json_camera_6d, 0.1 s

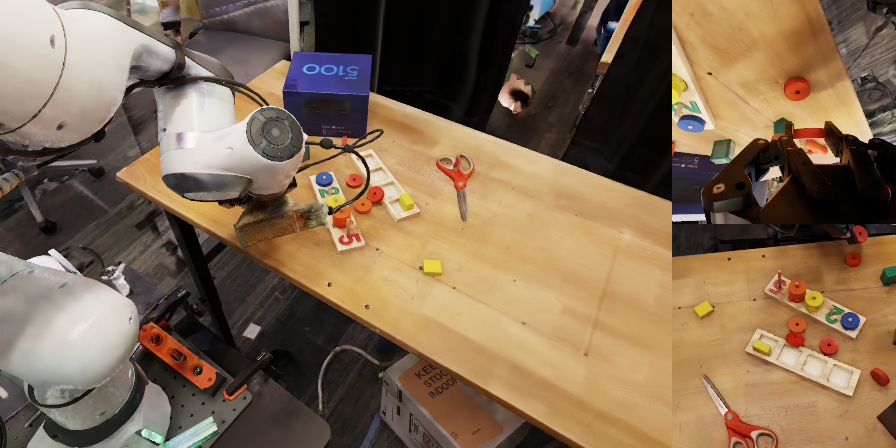R -152 -45 869, -23 19 96, -93 24 -27, 35. Camera 698, 0 -67 -75
{"arm": {"position": [-0.152, -0.045, 0.869], "rotation": [0.283, 0.952, -0.117, -0.931, 0.244, -0.270], "gripper": 0.035}}

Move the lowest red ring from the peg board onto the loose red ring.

{"arm": {"position": [-0.151, -0.033, 0.888], "rotation": [0.262, 0.964, 0.036, -0.934, 0.262, -0.243], "gripper": 0.000}}
